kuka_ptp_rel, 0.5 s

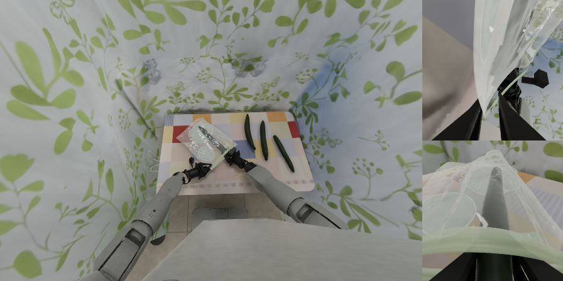R joints -8 -18 44 53 -19 24 14, 519 -32 30, 68 66 -31, 70 -72 -1, 36. L joints -1 23 -33 -61 96 41 27, 417 69 46, 41 -87 -27, 34 -13 93, 21. Torso joints -65. Base. Camera 161 58 961, 43 0 -90, -3 -100 -1

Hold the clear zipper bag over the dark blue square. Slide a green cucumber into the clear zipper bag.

R: PTP_REL {A1 -1.11, A2 1.54, A3 0.23, A4 -1.97, A5 0.42, A6 0.39, A7 0.15}
R: GRIP(51.6)
L: PTP_REL {A1 -0.07, A2 -0.13, A3 0.18, A4 -0.06, A5 0.34, A6 0.09, A7 -0.19}
L: GRIP(0.0)
